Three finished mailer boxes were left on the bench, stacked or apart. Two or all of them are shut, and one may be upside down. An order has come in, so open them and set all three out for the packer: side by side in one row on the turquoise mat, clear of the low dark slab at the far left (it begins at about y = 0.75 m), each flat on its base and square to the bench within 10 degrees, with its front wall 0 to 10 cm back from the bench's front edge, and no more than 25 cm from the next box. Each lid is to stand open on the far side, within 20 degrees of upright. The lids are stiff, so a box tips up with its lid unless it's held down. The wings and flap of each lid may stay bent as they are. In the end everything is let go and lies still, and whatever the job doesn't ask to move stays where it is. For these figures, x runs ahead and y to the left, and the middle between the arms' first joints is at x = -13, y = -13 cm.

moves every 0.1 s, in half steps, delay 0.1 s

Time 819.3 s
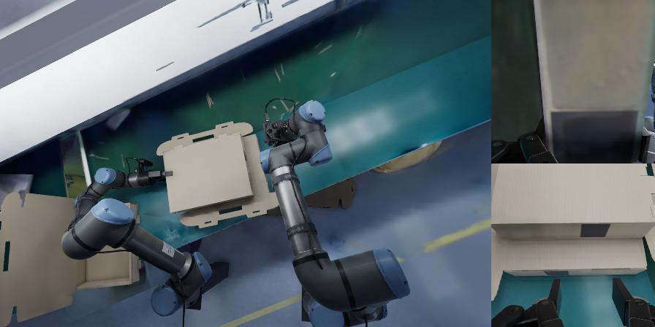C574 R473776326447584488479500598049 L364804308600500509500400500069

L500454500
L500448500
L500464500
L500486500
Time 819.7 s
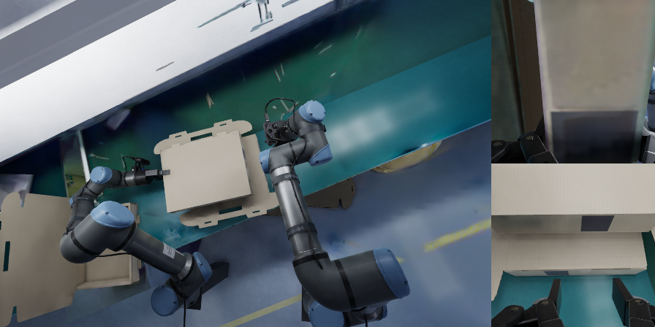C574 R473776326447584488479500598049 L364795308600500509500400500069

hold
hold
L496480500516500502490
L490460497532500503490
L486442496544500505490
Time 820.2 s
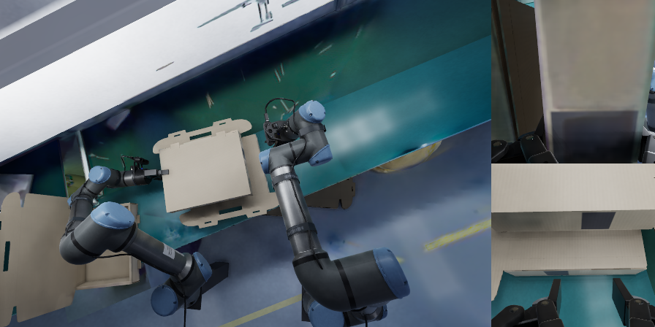C574 R473776326447584488479500598049 L364793308600500509501400491069

L485442494546502505490
L487442495546502505490
L487442495546502505490
L489442495544500503490
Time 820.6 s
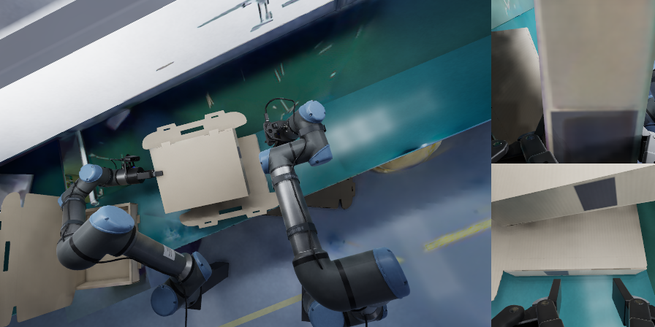C574 R473776326447584488479500598049 L361784307600500509503406467069

L489442495546502503490
L490446495546502503490
L490448495546502505490
L490454495546500503490
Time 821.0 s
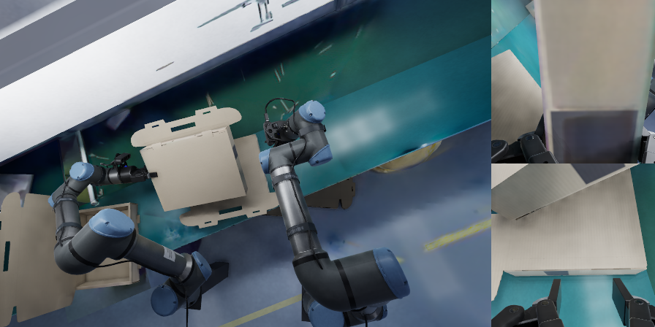C574 R473776326447584488479500598049 L360773306600500508505421439069

L491456493546500503490
L491462493546500503490
L493466493544502505490
L492472495546502505490
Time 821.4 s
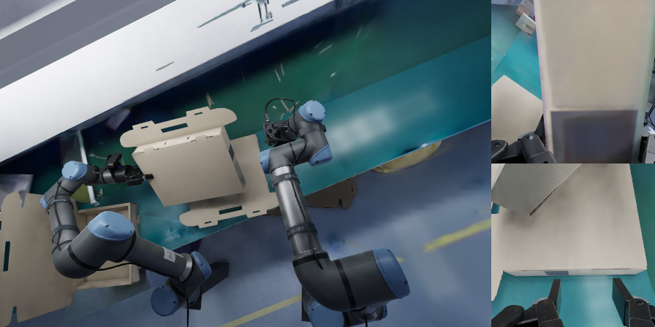C574 R473776326447584488479500598049 L358767305600500507506438421069

L494476495546502503490
L497480494546500503490
L497484494544502503490
L499490494546502503490
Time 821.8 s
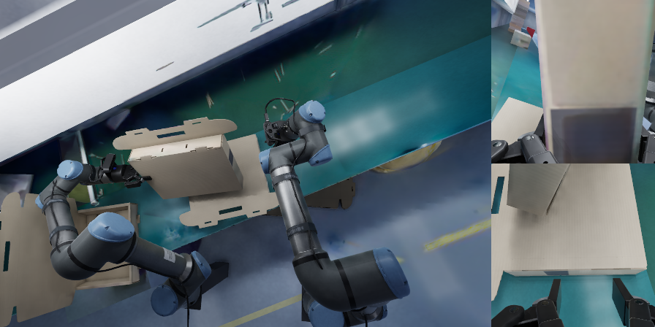C574 R473776326447584488479500598049 L357763305600500507506463407069

L499496494546502503490
L501500494546500501490
L501502494544500503490
L503500494544502503490
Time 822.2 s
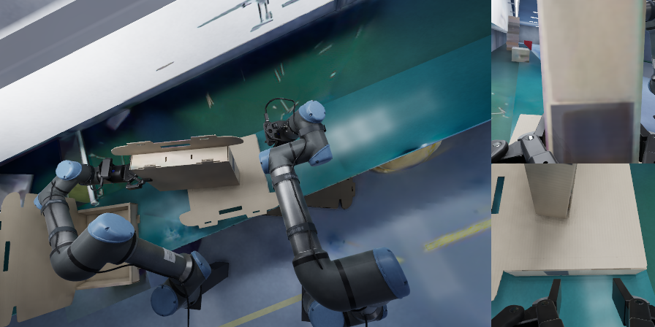C574 R473776326447584488479500598049 L357762304600500506506491401069

L503500494544502503490
L505500494546502501490
L504500496546502501490
L507504495546502503490
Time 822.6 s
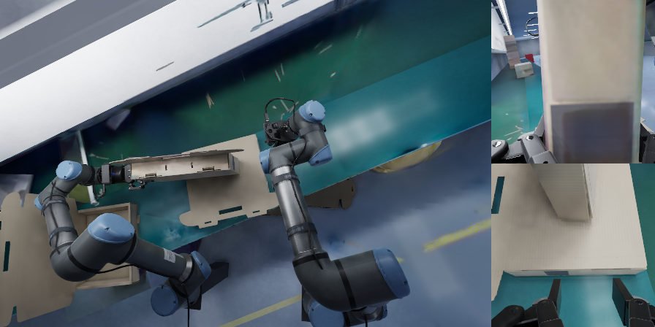C574 R473776326447584488479500598049 L358762303600500505505519402069

L508508497544502503490
L508514497546500503490
L510518497546502501490
L510526497546502501490
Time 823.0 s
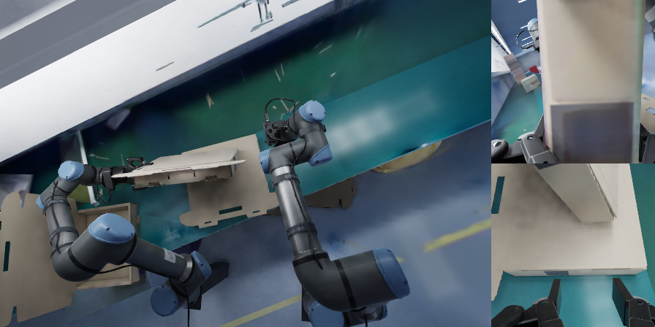C574 R473776326447584488479500598049 L359764302600500504504546411069

L510528497544502501490
L510532497542500501490
L510534497540500500490
L508526499530500501490
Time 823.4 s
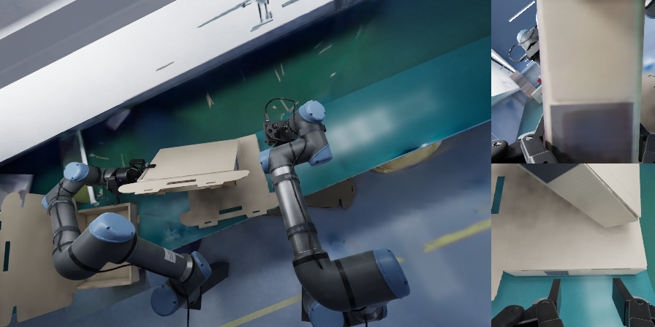C574 R473776326447584488479500598049 L361769302600500504503569428069

L508526499528502501490
L510526501530502501490
L510526499528502499490
L508524499528500499490
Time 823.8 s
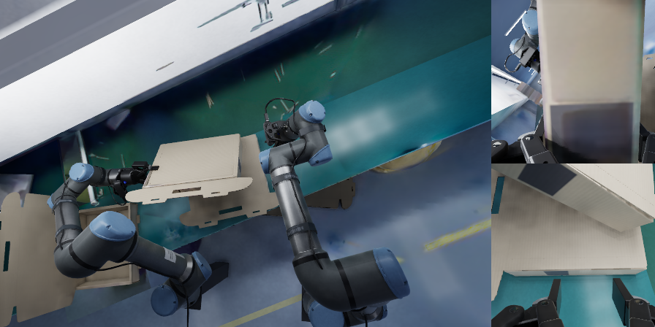C574 R473776326447584488479500598049 L363773302600500503501582442069

L508526499528500499490
L508526501530500501490
L508524501526502501490
L508522501524502501490
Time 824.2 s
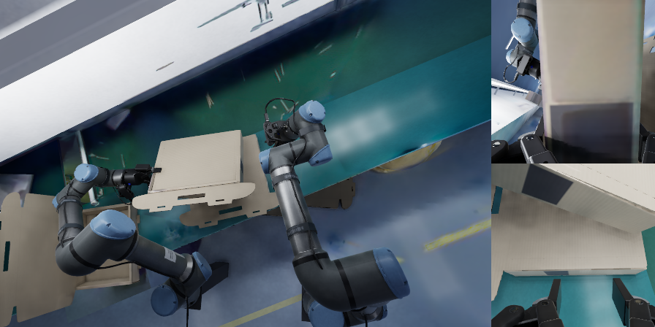C574 R473776326447584488479500598049 L364777302600500503501591458069

L508522499524502501490
L508518499522500500490
L506516499518500500490
L506516501516500500490
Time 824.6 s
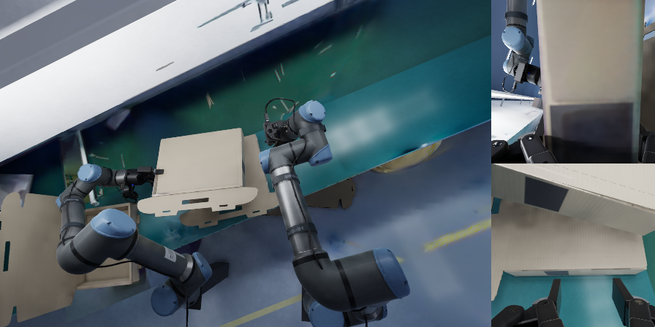C574 R473776326447584488479500598049 L365781302600500502500596471069

L506516501516500500490
L506514501514500500490
L504512500512500499490
L504512500512502499490
